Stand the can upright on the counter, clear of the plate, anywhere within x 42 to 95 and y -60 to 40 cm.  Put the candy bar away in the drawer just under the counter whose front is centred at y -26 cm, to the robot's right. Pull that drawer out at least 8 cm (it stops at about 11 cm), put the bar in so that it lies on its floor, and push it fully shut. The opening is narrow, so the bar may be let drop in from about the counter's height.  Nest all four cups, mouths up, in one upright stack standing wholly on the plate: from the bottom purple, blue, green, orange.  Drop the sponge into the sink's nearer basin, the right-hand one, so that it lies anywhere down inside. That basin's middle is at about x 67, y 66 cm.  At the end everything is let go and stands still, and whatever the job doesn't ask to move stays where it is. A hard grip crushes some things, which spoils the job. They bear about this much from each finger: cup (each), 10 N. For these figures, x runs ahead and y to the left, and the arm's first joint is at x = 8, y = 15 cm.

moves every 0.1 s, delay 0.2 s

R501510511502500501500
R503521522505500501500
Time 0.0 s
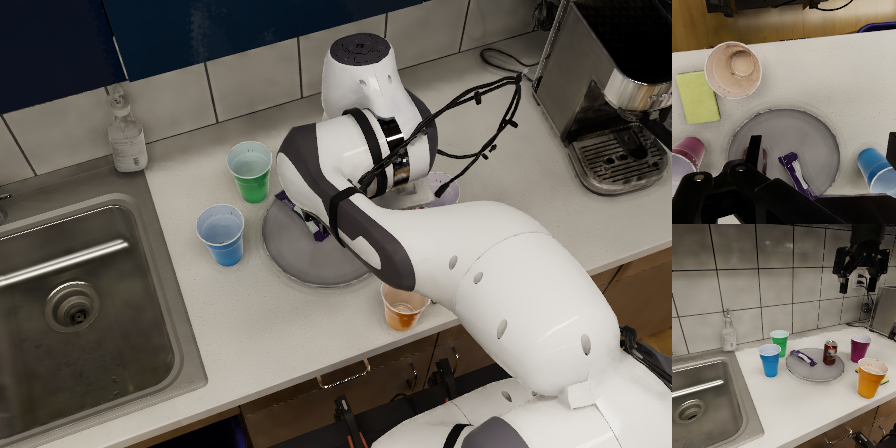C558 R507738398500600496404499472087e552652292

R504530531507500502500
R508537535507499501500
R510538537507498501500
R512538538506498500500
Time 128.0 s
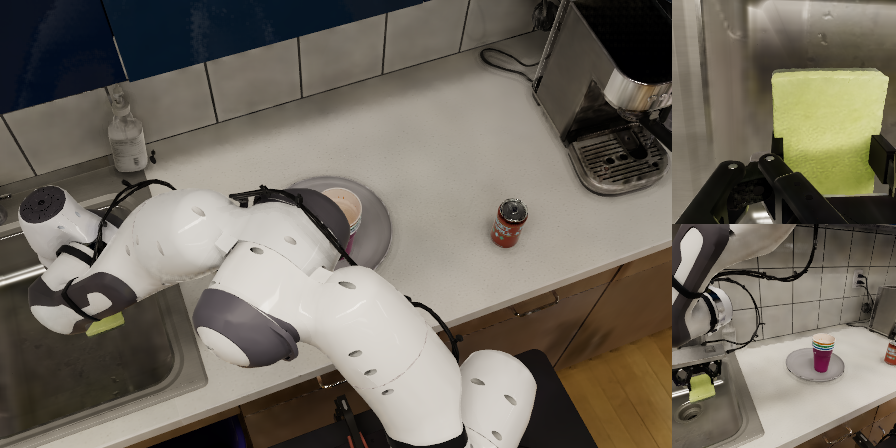C558 R392811399498600501409498459059e483684349

R485524497500503498490
R488522496500503498490
R491518496500503498490
R493517496500502498490
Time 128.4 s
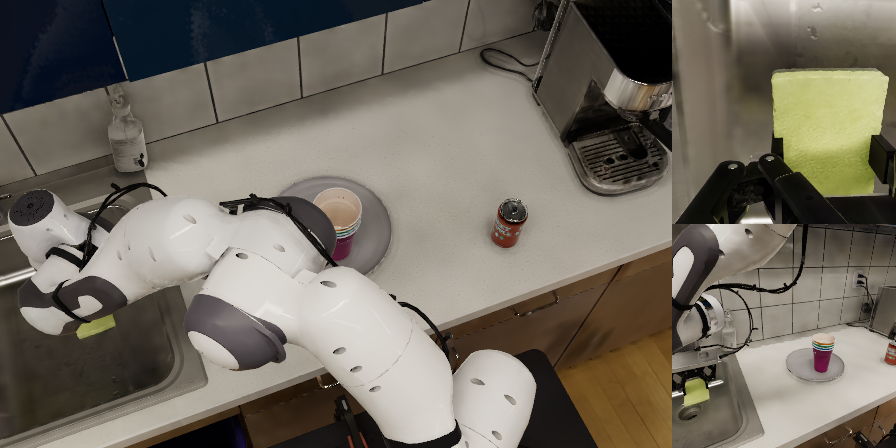C558 R387815399498600500409498459059e479690350

R495518496500502498490
R497519495500502498490
R498519495500502498490
R498516495
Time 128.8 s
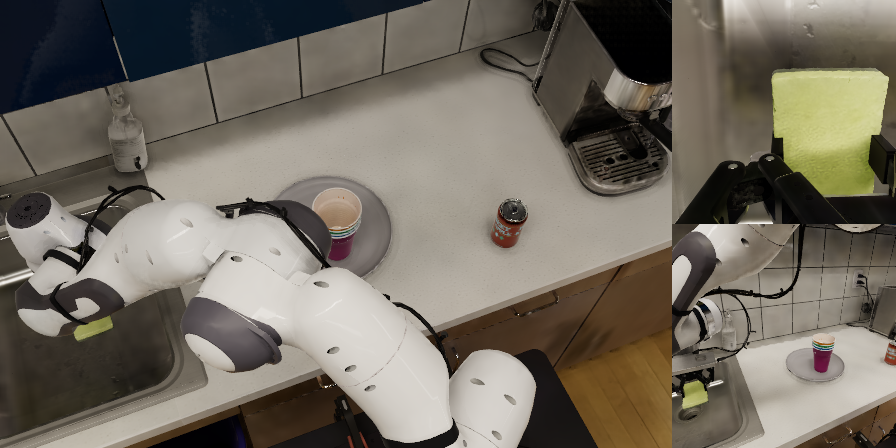C558 R386817400499600500409498459059e478693351

R498513495
R497511495
R498510495
R498510495501502499528
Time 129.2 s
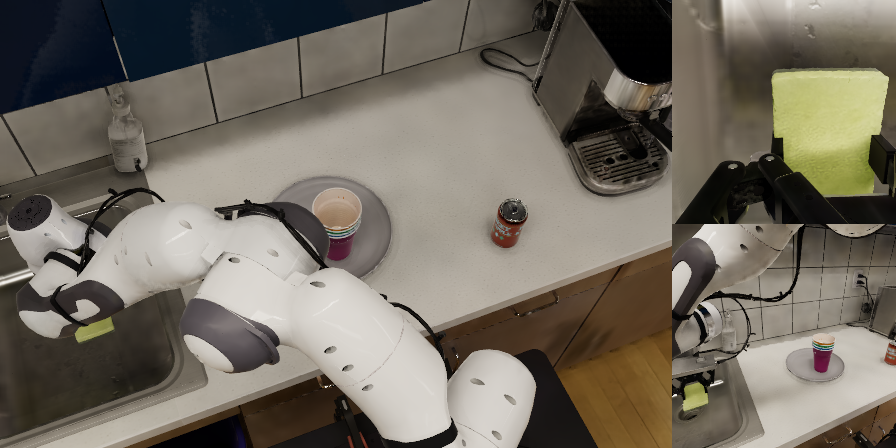C558 R386819399499600499409499459059e477694351

R499507497501502499528
R500504500501501499528
R500501503501501500521
R502499505501500500512
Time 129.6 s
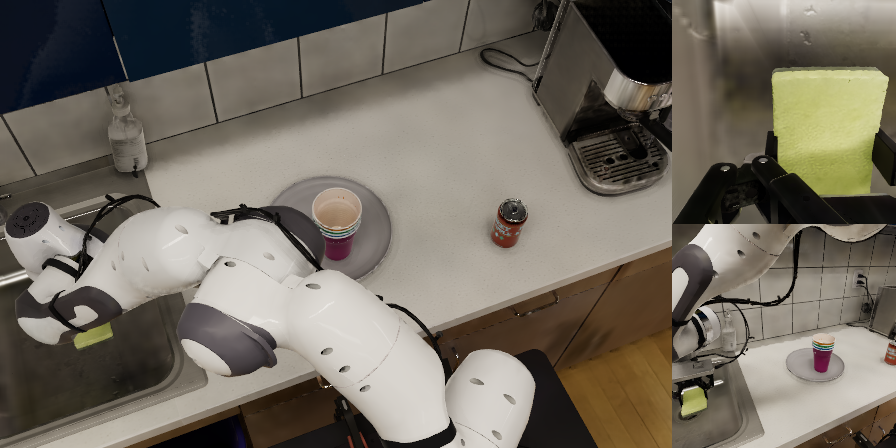C558 R385822397500600499408499461070e476696351

R502499504
R502499502
hold
hold
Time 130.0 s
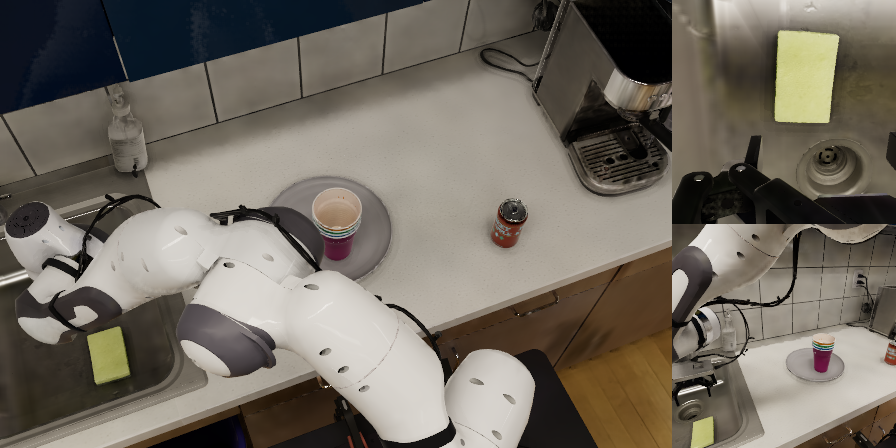C558 R385822398500600499408500462087e476696351

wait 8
R502486499
R502473499
R508452494
R515436488
R520442484
R522454483
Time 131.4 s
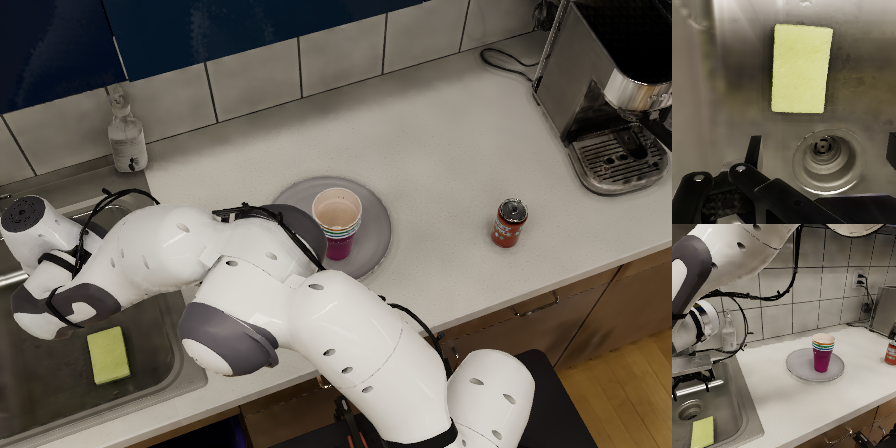C558 R384816399498600501408499461087e478693350

R520474485
R516490489
R511499492
R508501494
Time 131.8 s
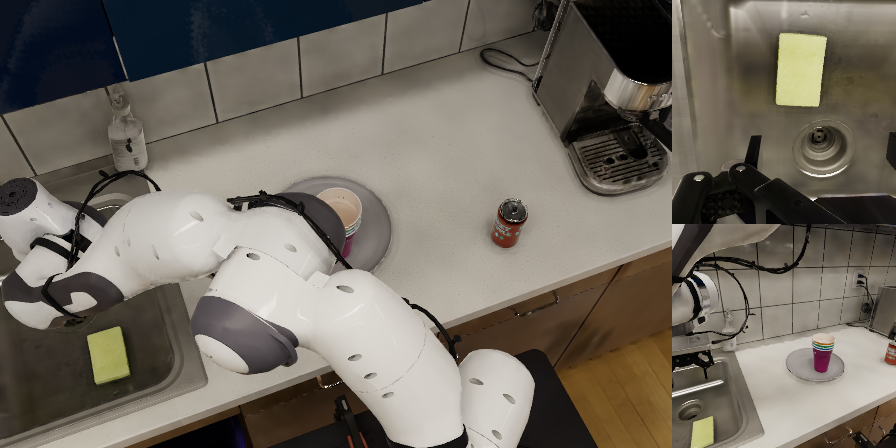C558 R387802396498600501408499461087e483683347

R505500495
R503499496
R502498497
R502497497
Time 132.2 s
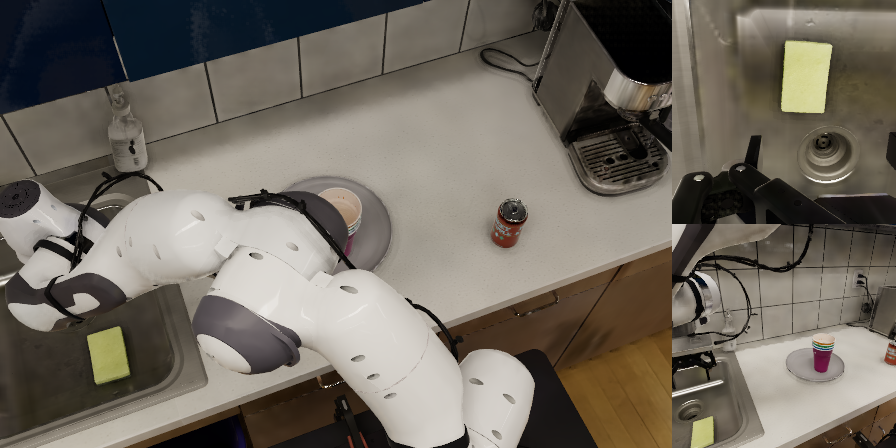C558 R389803395500600500408500461087e483682346

R501497498
R501498498
R500499498
hold
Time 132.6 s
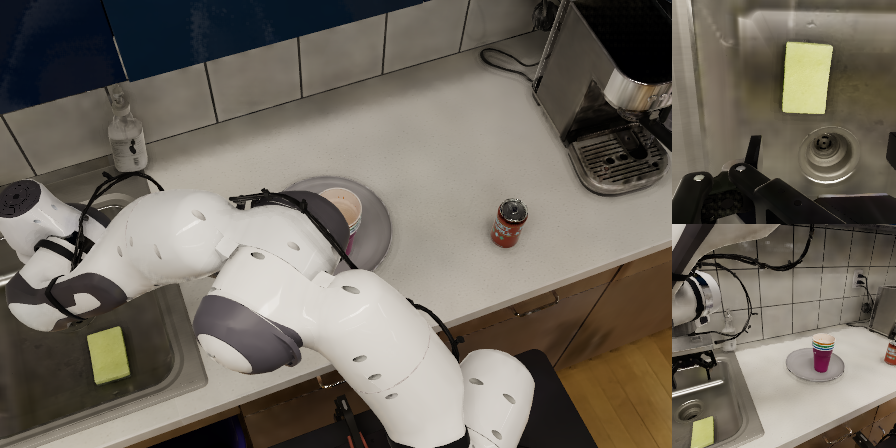C558 R389802395500600500408500461087e484681346

hold
hold
hold
hold
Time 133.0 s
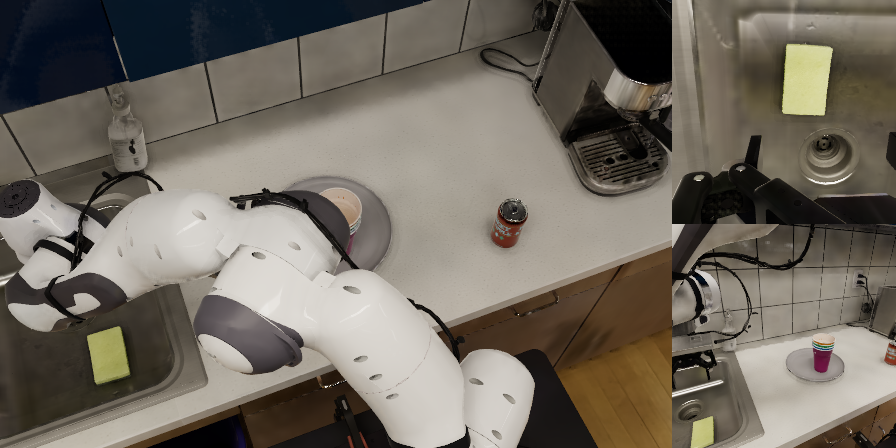C558 R389802394500600500408500461087e484681346

hold
hold
hold
hold
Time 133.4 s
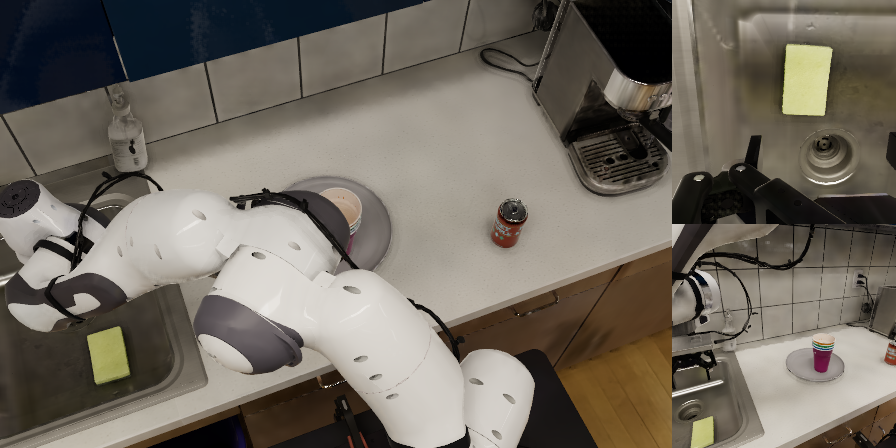C558 R389802394500600500408500461087e484681346

hold
hold
hold
hold
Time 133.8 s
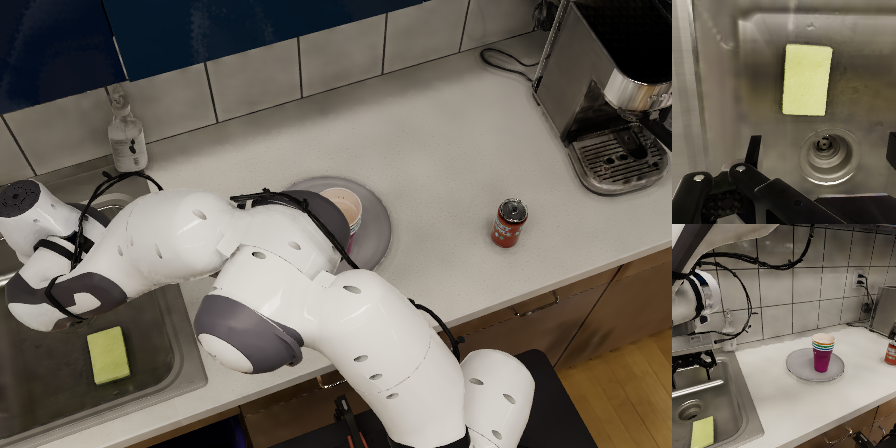C558 R389802395500600500408500461087e484681346

hold
hold
hold
hold
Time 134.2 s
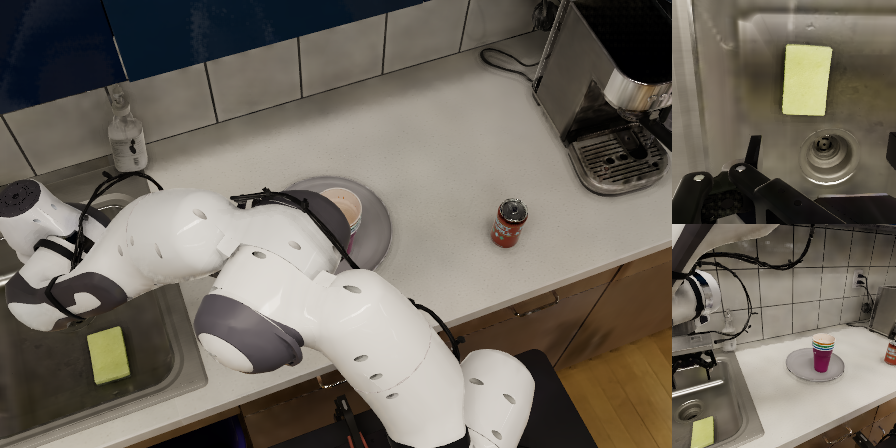C558 R389802395500600500408500461087e484681346

done
